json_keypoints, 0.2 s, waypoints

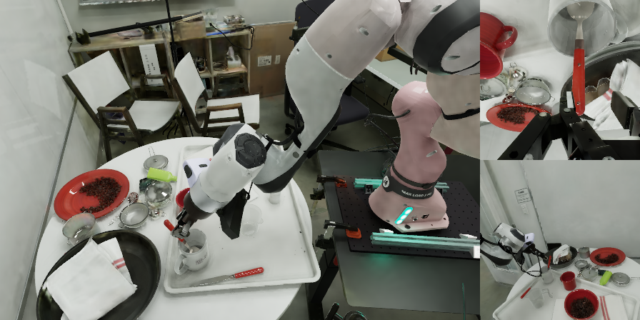R 637 174 183, 55 -5 -83, 10 100 0, 41. Camera 444 570 778, 6 -74 -67, -100 -8 0
{"arm": {"points": [571.2, 180.9, 283.1, 634.4, 144.1, 183.2, 640.3, 204.6, 183.1]}}

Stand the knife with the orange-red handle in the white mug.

{"arm": {"points": [484.9, 180.9, 291.1, 541.9, 156.5, 184.8, 537.3, 210.5, 183.8]}}
